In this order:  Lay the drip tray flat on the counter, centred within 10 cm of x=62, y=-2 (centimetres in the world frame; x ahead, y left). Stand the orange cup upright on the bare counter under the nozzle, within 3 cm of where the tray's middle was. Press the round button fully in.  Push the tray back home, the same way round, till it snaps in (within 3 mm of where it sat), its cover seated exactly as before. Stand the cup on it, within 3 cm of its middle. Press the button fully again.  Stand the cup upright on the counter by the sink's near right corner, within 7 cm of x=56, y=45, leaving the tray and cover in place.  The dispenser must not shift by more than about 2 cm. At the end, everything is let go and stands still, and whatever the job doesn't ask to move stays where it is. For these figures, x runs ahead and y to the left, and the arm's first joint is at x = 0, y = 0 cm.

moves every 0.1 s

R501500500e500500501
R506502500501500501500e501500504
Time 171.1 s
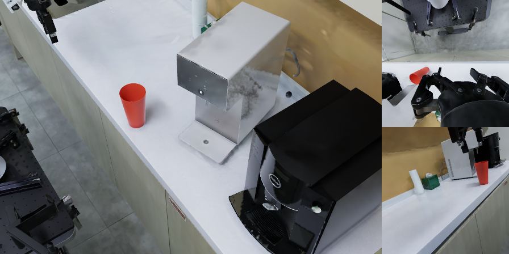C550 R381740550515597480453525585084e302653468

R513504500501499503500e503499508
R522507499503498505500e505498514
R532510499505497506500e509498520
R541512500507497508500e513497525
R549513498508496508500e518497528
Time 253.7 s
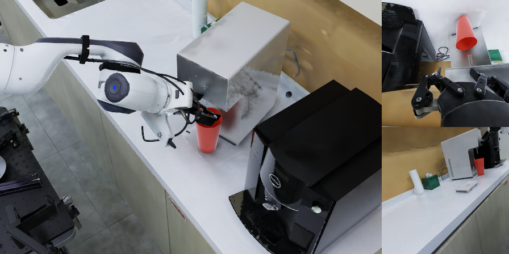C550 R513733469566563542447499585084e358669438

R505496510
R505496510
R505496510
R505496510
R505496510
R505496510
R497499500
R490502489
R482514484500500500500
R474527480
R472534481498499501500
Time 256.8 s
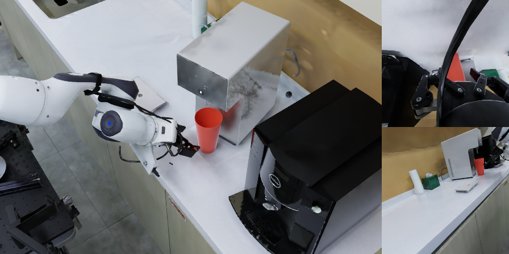C550 R499778476561568540448496586084e367680430

R493511502496498498500
R493508501496498498500
R494506500496498498500
R494504499497498498500
R494503498497498498500
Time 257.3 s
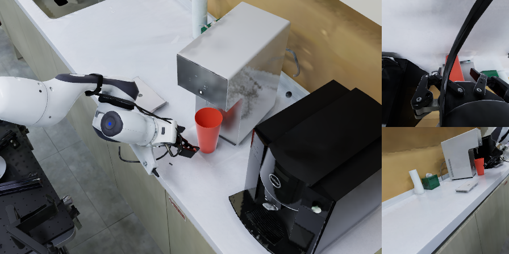C550 R499780476561568540448496586084e368681430

R494502498497498498500
R494502498497498498500
R495502498497499498500
R495502498
R496501498
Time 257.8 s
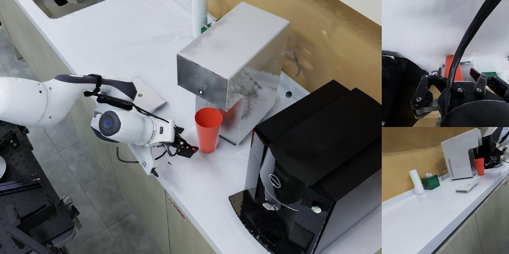C550 R498781476562568539447499585084e368681430

R498500499
hold
R500497500
R500497501
R500497502
R500498501
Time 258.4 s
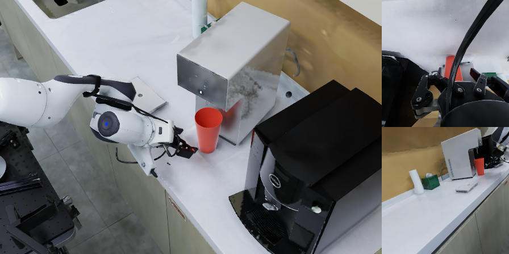C550 R497781476562568539447500585084e368681429

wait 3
R509505505501500499500
R518510511502500497500
R518509511502500497500
R525511514503500497500
R529512512502500497500
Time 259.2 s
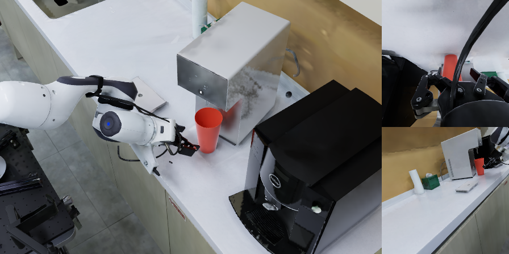C550 R499781479563567540447499585084e370683429

R531512511502500497500
R528511509
R525510508
R523508506
R521507505
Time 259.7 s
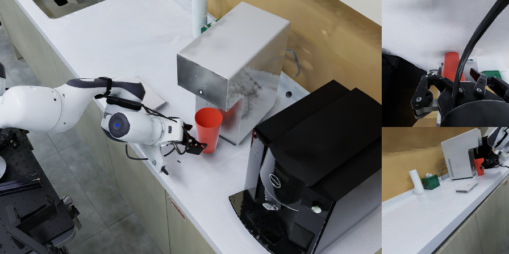C550 R505783482564565541447499585084e375688430

R520507505
R519507505
R519508506
R517508505
R514507504
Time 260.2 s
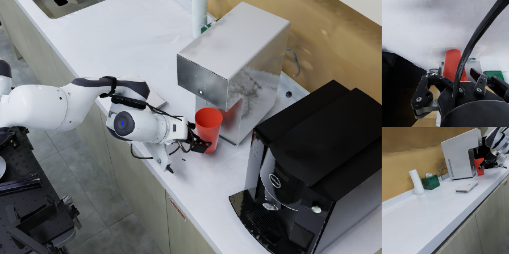C550 R509784484565564541447500585084e377689432

R512507502
R510507501
R509507500
R509507501
R507506502
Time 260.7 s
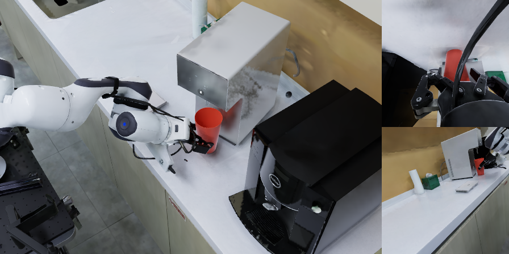C550 R510785484565564540447500585084e378690433

R505504502
R503502501
hold
hold
R498499500
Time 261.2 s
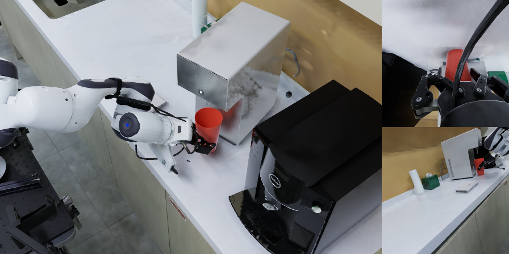C550 R512786484565564540447500585084e380692433

R497499500
R497499500
R498499500
R498499500
R498498499
R498498499
R498498499
R498498499
R498498500
R498498500
R498499500
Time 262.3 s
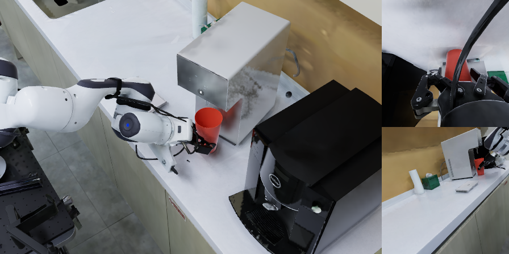C550 R512786484565564541447499585084e380692433

R498499500
R498500501
R498501501
R498501501
R498501501500500500466
R498501501500500500466
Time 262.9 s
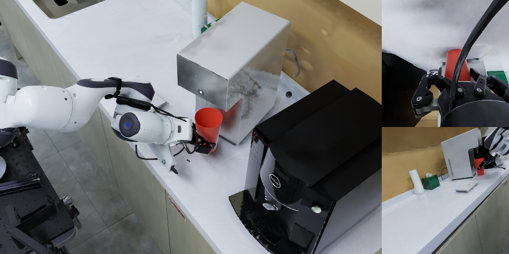C550 R512786484565564541447499585077e380691433

R499500500500500500469
R499499500500500500478
R500500500500500500479
R500500500500500500479
R500500500500500500479
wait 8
R495492501
R491484503
R477484507
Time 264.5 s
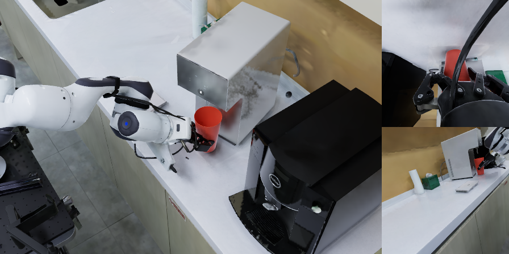C550 R510784485564564542446499584071e378690433

R465487511
R463493510
R459497509499500500490
R457498509
R462497508
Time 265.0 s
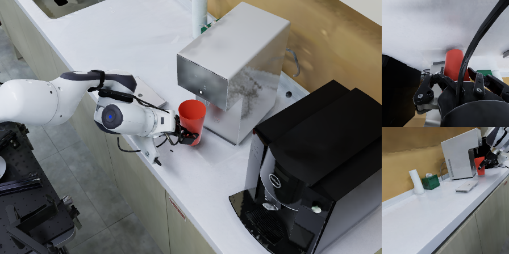C550 R496782491562565544444497583071e372684430

R460496509
R460494511
R464493510499501498490
R466492516
R469492522499502497490
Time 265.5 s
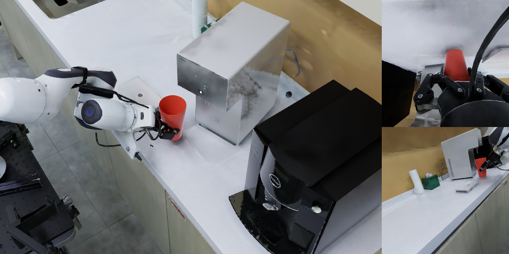C550 R481783496561566545443497582071e367681428

R477491521499502497490
R488491529499503497490
R500490535499504497490
R508489530499504497490
R518489535499504497490
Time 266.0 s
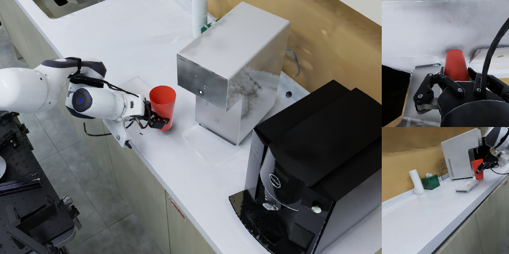C550 R474783508560566545443497582071e369679433

R527490535499504497490
R531490527499505496490
R537490530499505496490
R540490533499505496490
R537491527499505496490
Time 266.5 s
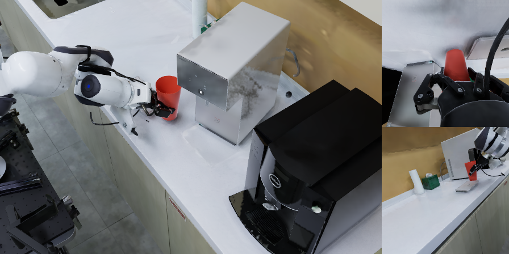C550 R479783520561567543444497583071e375679444

R539490531500505496490
R539491533500505497490
R535492527500504497490
R533493528500504497490
R530494526500503497490
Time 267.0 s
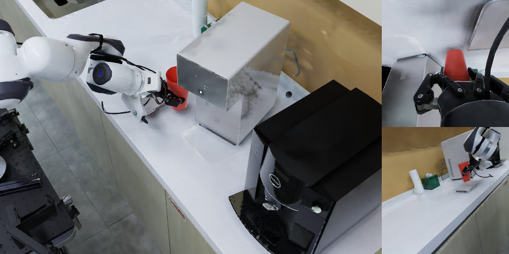C550 R487782531563566541446499584071e381680456

R528496523500503498490
R524497518500503498490
R521501515
R519503513
R517506512
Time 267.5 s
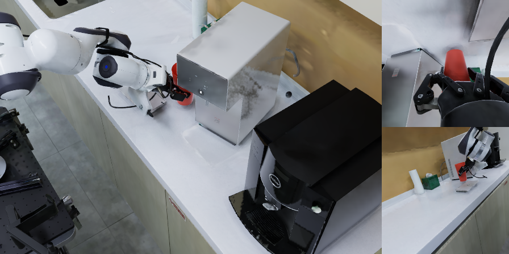C550 R492782536565565539448500585071e383681463

R515506510
R513509509
R512511507
R511514506e511513507
R511516506e512515507
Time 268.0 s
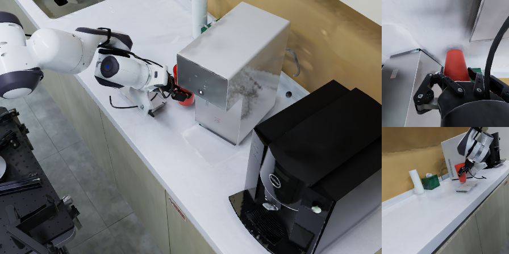C550 R493783536565566539449500586071e384682465

R511513507
R510510509
R511506509
R511504508
R511504508
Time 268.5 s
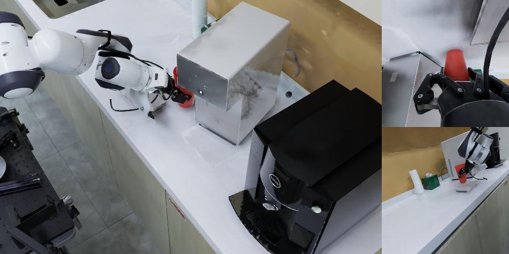C550 R492785536564566538449499586071e385682465

R511504508
R510505507
R507504505
R505503502
R502502500
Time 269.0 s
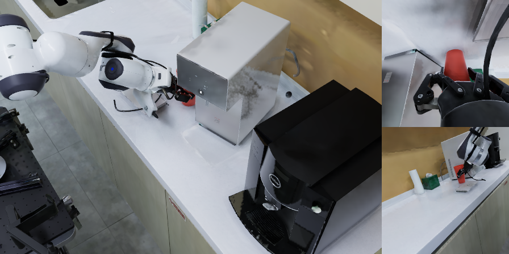C550 R495786538565565540449499586071e387685466

R500501498
R498501498
R498501498
R498501498
R499501499500500500514
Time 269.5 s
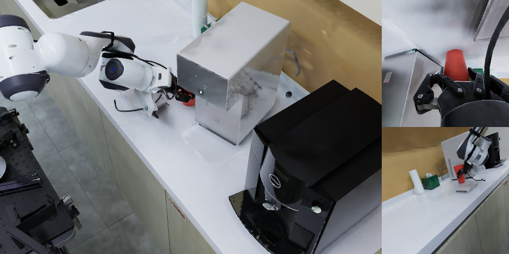C550 R496786538566564539449499586071e387685466

R500500500500500500513
R498499499500500500513
R497497499500500500507
R487491493
R477485488
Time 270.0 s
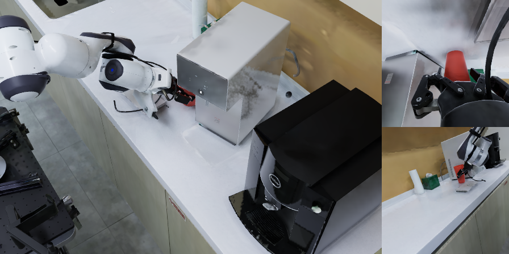C550 R495786538566564539450499586084e387685465

R463484483500498502500
R451483480500496504500
R448484479499495505500
R443491482499492508500
R439499486499489511500
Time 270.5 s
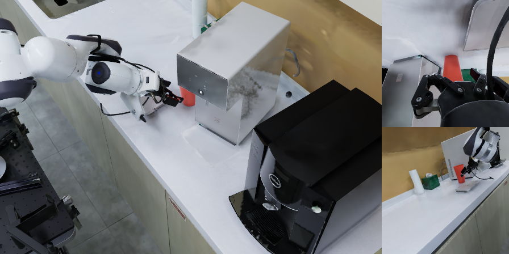C550 R484784533562566543446496584084e381680456

R442504491499488513500
R445507491498488513500
R450507492498488512500
R454505494498489511500
R460503495498491509500
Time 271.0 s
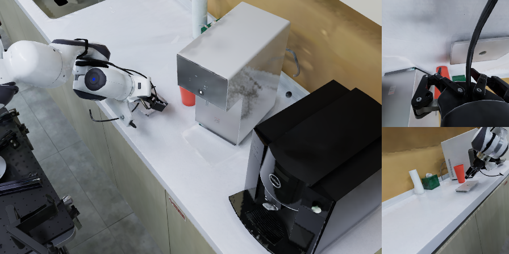C550 R469788531547572550438487577084e375676449

R468501495498493507500
R477503497497494505500
R484504498497495503500
R488505499497496502500
R491507498497496502500
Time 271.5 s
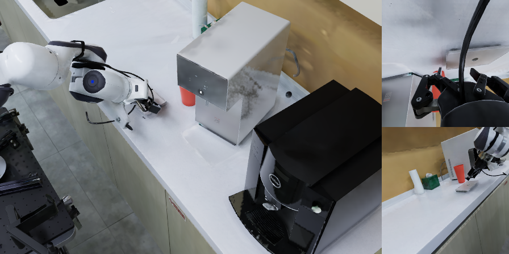C550 R464790531543574552436485575084e373675447

R493508499498496502500
R495509500498496502500
R496508502498496501500
R496505502499497501500
R498501503499497501500
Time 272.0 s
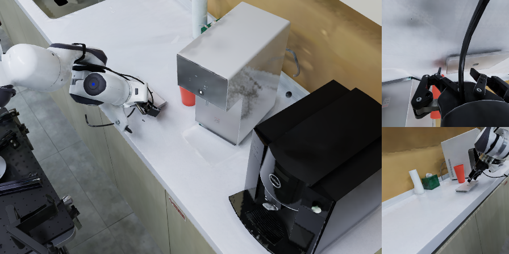C550 R463793530541576551436484575084e374676447

R499498502499497500500
R500497502499497500500
R500497502499497500500
R500497502
R500497501
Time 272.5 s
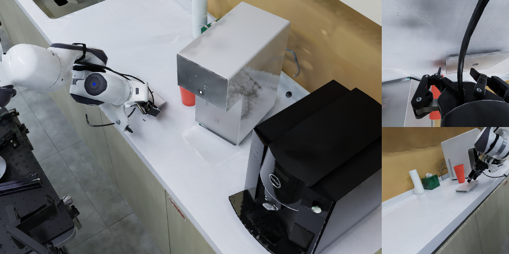C550 R463793531540576552435484574084e374676447

R499498500
R499498499
R498498499
R498499498
R499499498
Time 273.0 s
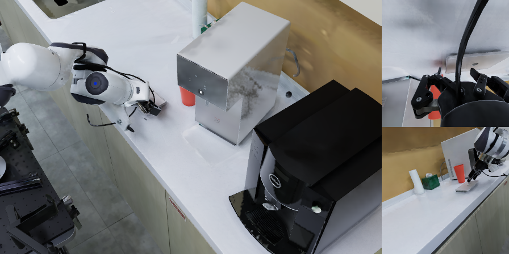C550 R463793531540576552433485573084e374676447

R498500499
R498500499
R498501499
R498501499
R498501499
R498501499
R498501499
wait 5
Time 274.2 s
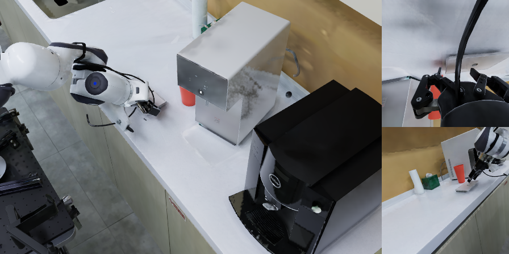C550 R463793531539576552433485573084e374676448

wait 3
R498501502
R497504503500502500500
R496506503
R496505505
R496504507
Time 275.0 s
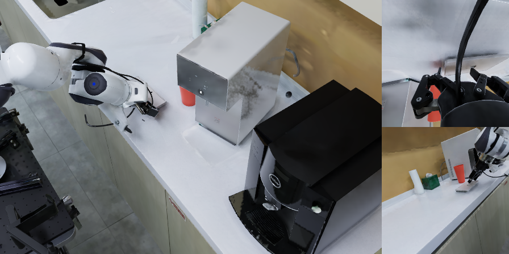C550 R461794531538577551434484573084e374675448

R498503508
R500502507
R502501506
R503501504501503498500
R503501503501503498500
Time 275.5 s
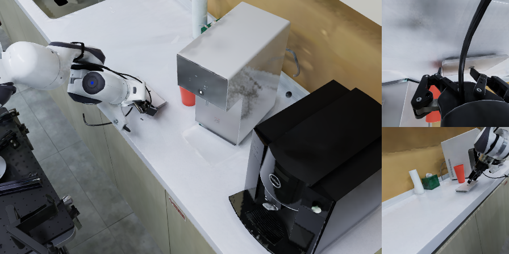C550 R460794532540576551434485574084e374676448

R502502503
R501503503
R502503502
R502503501
R502502500
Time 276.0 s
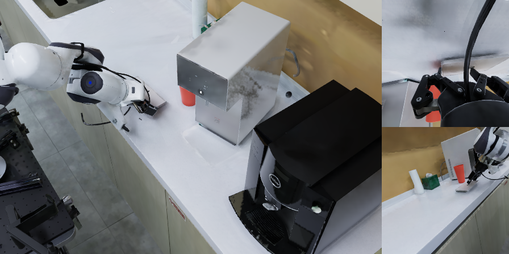C550 R460795533541576551435485575084e375676448

R502500500
R503499500
R503498500
R503498500
R502499500
hold
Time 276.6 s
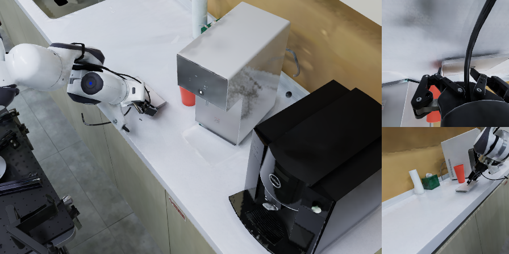C550 R460795533541576551436485575084e375677448

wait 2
R500502501
R500504501
R500506500
R500507500
R500507500
R500507501
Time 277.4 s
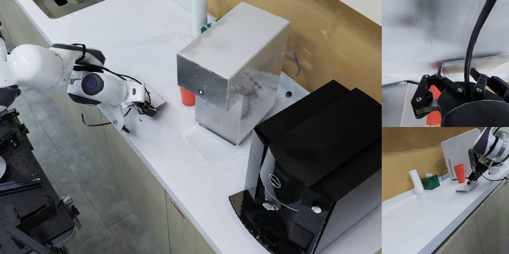C550 R460796533541576551436484575084e376677448

R500500500500500500500
R500500500
hold
hold
R500501499500500500487
R499502499500500500487
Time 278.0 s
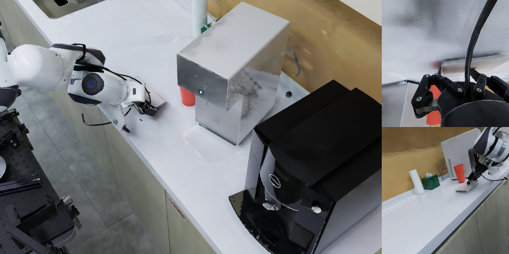C550 R461796533541576551436484575081e376678448

R499502499500500500489
R498503499500500500491
R498503499500500500491
R498503499500500500491
R498503499
R498503499
R498503499
R498503499
R499497499
R500490499
R505489492
R510487485500499500490
R518487474500497500490
R524487466500495500490
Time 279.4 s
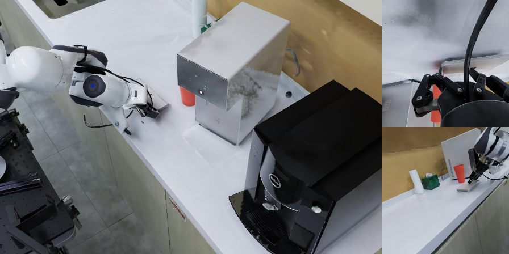C550 R463796529542576550436485576080e375678446

R523488469500495500490
R525488467500495500490
R526490468500494500490
R523491473501494500490
R526492471501494500490
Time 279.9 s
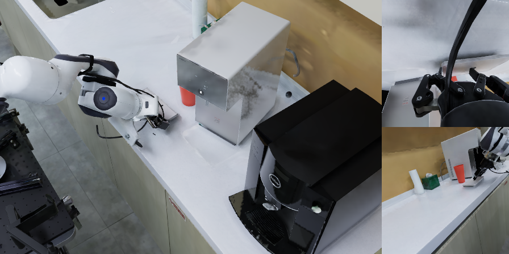C550 R472794515540576551434485574080e373678440

R528493469501493500490
R526493473501493500490
R528493471501494500490
R530492470501494500490
R527492474501494500490
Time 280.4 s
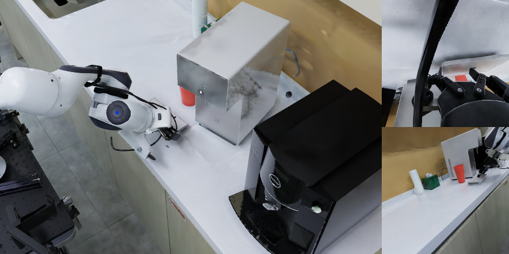C550 R481794503538576552431485571080e373681436

R530492472501494500490
R531492470502493500490
R529492473502494500490
R531492472502494500490
R533492471501494500490
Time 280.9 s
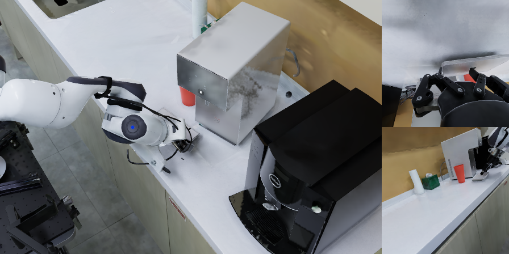C550 R491794492536576555428485568080e375686432

R530492474501494500490
R533493473501494500490
R535493473501493500490
R533493476500494500490
R537494477500494500490
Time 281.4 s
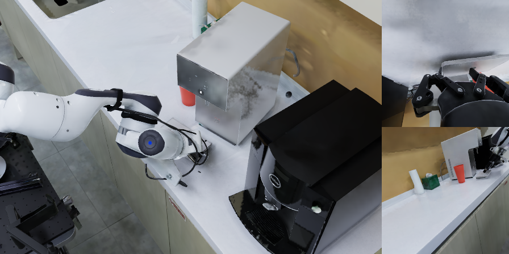C550 R502794480533576556425485565080e378692430

R537495479500495500490
R531495485501495500490
R530497492501496500490
R528498497501497500490
R527498499
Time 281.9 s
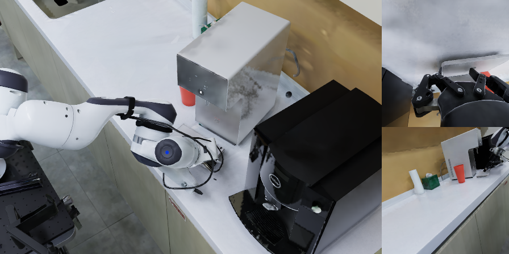C550 R512795476532575557424485563080e383699431

R522497500
R518496501
R515496501
R513497501
R510497500
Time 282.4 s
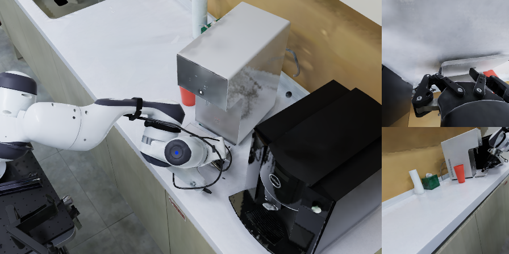C550 R517796478532574559423485562080e387704434

R508498501
R507498501
R507498503
R506499502
R505499501
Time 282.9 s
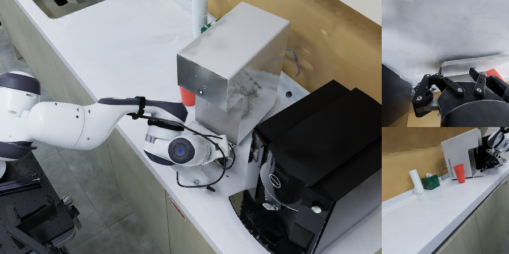C550 R519796480532574559422485561080e388705435

R503499499498499503490
R502499497498499503490
R501499497
R501499497
R501499497
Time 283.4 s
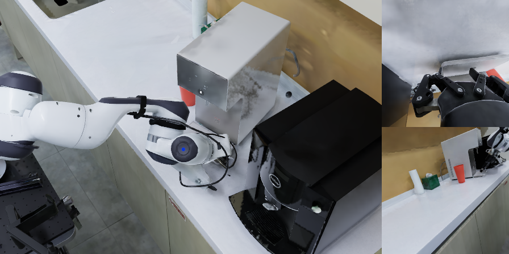C550 R520796480531575558422485561080e389706436

R501499498
R500499498
hold
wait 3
R501499502
R503499504
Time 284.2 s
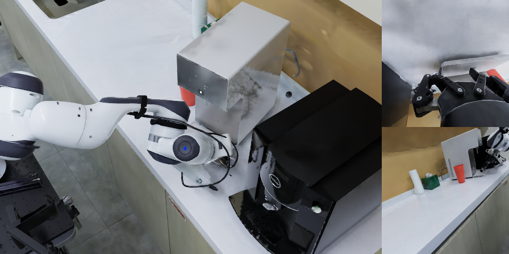C550 R520796479530576558422484561080e390707437

R504499506
R506499508
R508499509
R509499510
R508499510
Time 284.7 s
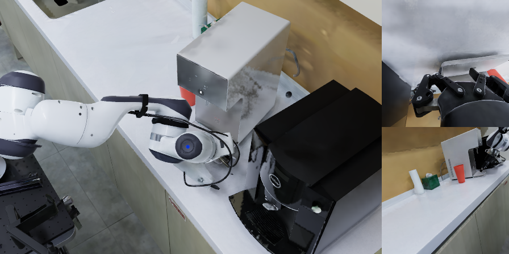C550 R521795480529577557422484560080e390707438

R508500509
R507500508
R506500508
R506500508
R506500508
R506500508
R506500508
R506502508
R506504508
R506504508
R506504508
R506503508
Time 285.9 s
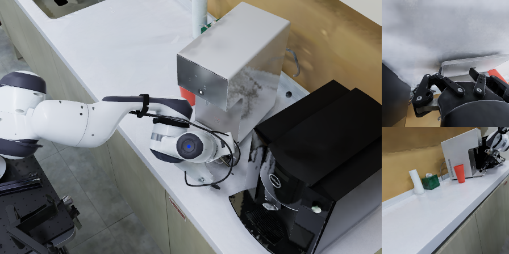C550 R521796480528577557422484560080e391708438

R505503508
R505502507
R505502507
R505502507
R505502507
R504501506501501499514
R503501504
R502500503
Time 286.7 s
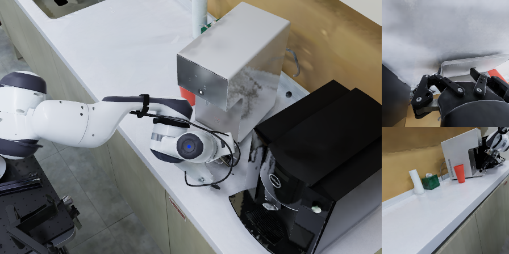C550 R521796480528577558422484560084e391708438

R501499501500500499500
R501496499
R500493498
R500482499
R499472499
